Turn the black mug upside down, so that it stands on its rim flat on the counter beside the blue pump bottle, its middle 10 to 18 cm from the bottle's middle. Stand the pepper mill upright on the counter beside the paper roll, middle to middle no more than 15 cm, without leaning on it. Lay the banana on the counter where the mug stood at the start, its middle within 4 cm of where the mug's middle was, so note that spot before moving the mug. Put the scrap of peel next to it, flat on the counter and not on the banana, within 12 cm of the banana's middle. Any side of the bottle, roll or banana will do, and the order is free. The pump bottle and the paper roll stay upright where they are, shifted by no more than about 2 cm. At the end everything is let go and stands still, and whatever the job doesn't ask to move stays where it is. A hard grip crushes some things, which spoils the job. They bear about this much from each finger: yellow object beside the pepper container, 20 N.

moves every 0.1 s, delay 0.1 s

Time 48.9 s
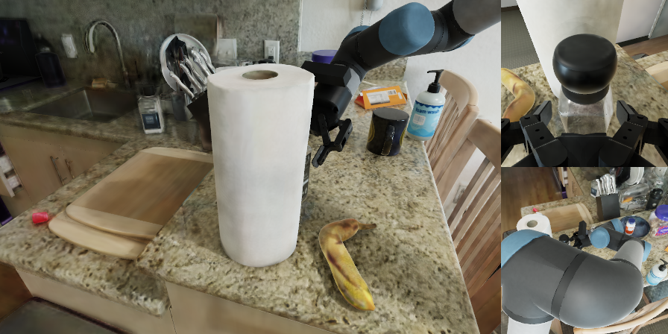C531 R521570377447558438424501565077

R511479547521490491460
R500485551527488488460
R487493549532486486460
R483499546532486486475
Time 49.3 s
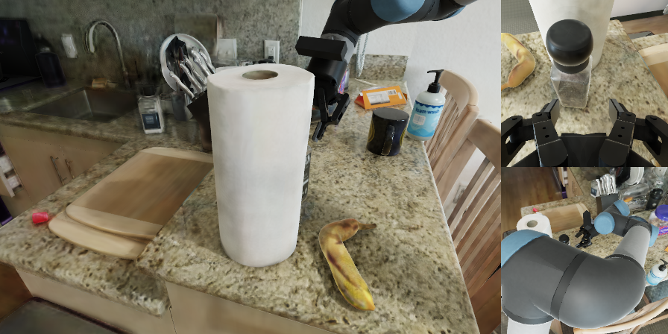C531 R523565394465581453415494553044

R479504541533485485491
R477505540533485485500
R476508539532485485500
R475510541531485486500
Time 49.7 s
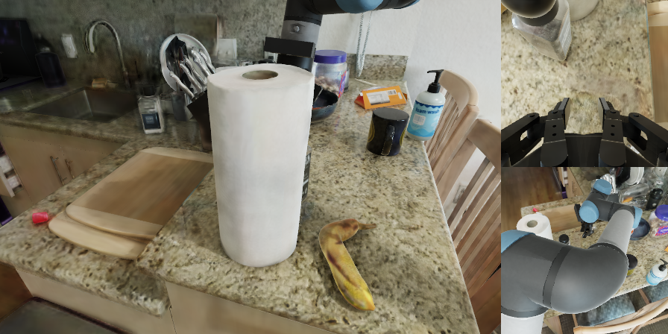C531 R514568411491599491405494530035

R476515539528487487500
R478519537525489489500
R486519525516493493500
R492517516509495496500
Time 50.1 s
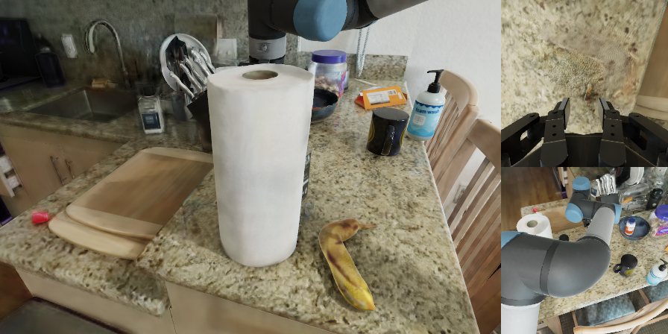C531 R508575422503598518401500517035

R497509505503498498500
R498504502
hold
hold
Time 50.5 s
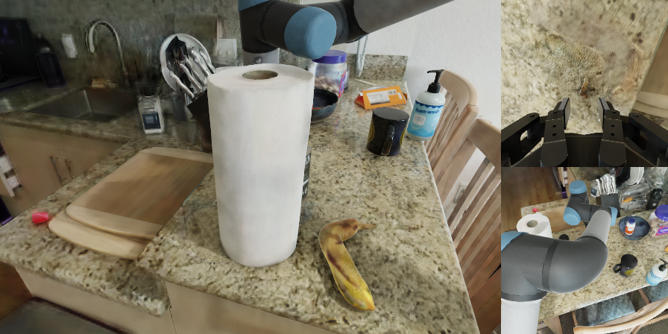C531 R508577423504598520401501516035

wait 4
R500506501500502501500
R500513502500503501500
R501524504500507500500
R503530506500509500500
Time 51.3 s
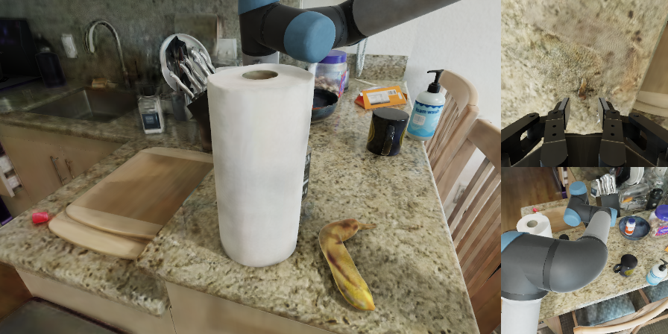C531 R507582424505598520402500521035

R503530506500508500500
R502525505500504500500
R502518504
R502512503
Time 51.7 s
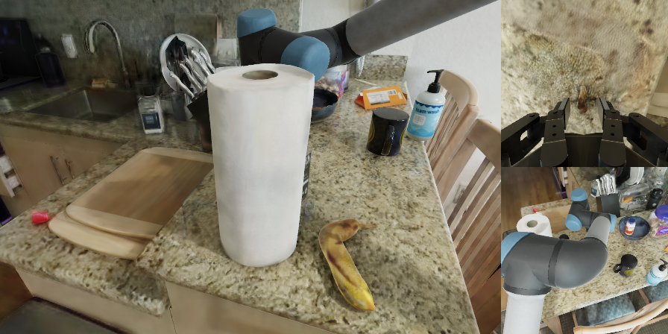C531 R508590425506598520403501526035

R502505503500500500465
R502502502500500500465
R502500501500500500467
R502500501500501500482
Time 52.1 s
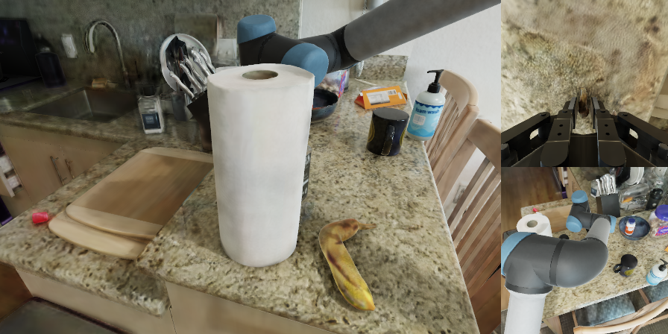C531 R508591426506598520403501526012

R502500501500501500488
R502500501500500500488
R501490500500500500488
R501480500
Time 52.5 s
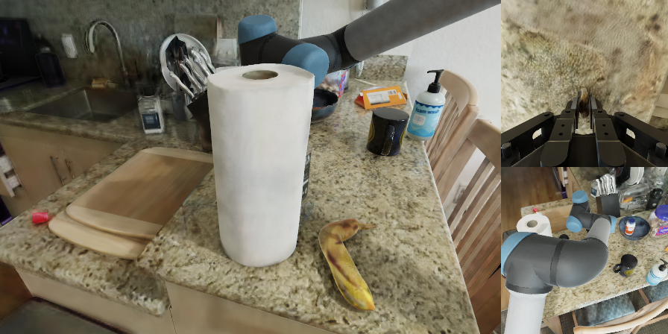C531 R508590426506598519403501526012

R500472500
R499469500
R499477501
R499486501
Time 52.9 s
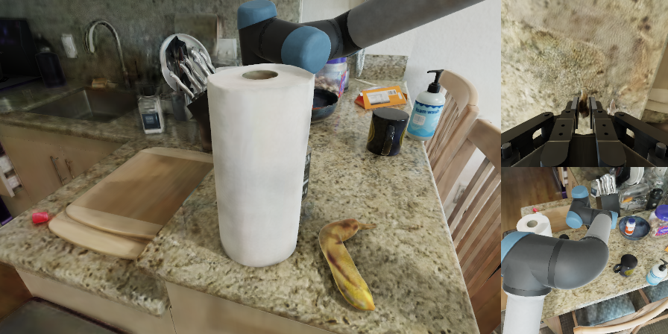C531 R508583426506598519403501526012

R499494501
R499494501
R499495501
R499497500
